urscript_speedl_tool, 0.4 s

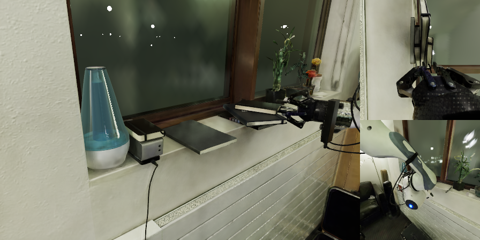R 358 222 840, -86 1 52, 0 -100 0, 32. Camera 278, 0 31 95, 100 0 0

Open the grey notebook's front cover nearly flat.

speedl(in_tool([0.000, 0.000, 0.000, 0.00, 0.00, 0.00]), a=5)
rq_move(164)
